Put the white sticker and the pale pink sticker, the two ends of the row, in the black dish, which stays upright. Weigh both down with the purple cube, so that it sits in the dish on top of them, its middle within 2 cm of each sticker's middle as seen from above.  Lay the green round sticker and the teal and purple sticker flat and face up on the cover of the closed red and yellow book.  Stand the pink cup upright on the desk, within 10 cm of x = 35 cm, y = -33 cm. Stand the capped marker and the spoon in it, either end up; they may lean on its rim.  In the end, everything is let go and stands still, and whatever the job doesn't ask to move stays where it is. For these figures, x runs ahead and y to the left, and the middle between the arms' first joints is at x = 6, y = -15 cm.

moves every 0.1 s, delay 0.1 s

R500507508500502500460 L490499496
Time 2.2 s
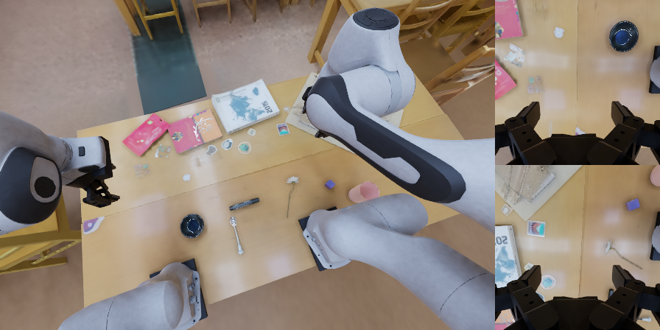C571 R554637330500600501535501406085e593552220 L410635280501600500532500405085e447553168

R500514516500503500460 L479498491
R500527530500507500461 L465496484
R499533538500510500471 L459494481
R499538546500512500481 L457494481
R499540548500514500491 L457495481
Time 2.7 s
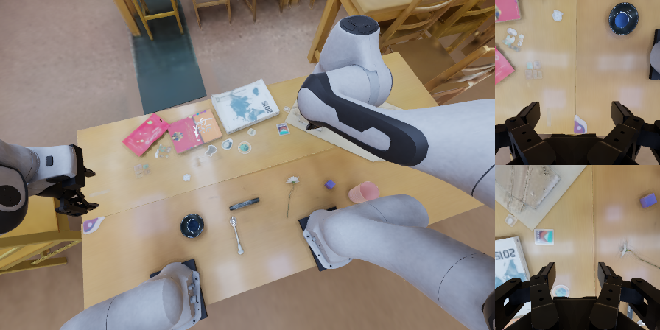C571 R554651344500600501521501402042e587547237 L392633273501600501532500405085e447553168

R499541549500516500500 L458496482
R499541548500516500500 L458495482
R498541549500516500500 L459495483
R499541549499517500500 L461495484
R499541548499517500500 L471497488
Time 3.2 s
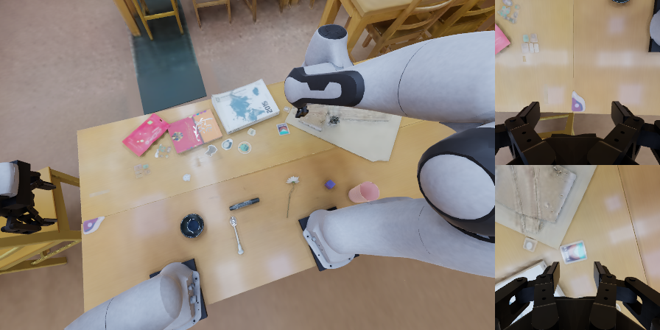C571 R554673369500600500490500401042e578548271 L371631264501600501532500405085e446551170

R499541548500516500500 L479498492
R499542545500514500500 L491499496
R499543543500513500500 L497500499
R498538535500510500500
R498533528500508500500
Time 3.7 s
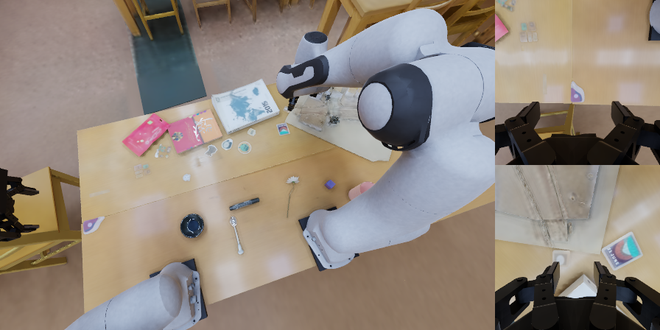C571 R554695391500600500465500406042e573559298 L366630262501600500532500405085e444550172

R498524515500505500500
R500518510
R500509503
R500502502
hold
